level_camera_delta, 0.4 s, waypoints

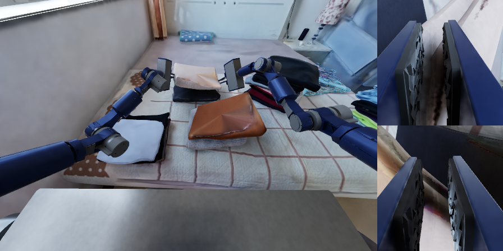R 221 421 740, -27 66 70, 27 75 -60, 11. L -96 390 746, 24 46 85, 13 -89 45, 9. Base. Camera 539, 1 76 65, 100 -2 0

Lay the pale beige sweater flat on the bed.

R496455487500500500499 L496452488501500500500 B500500500
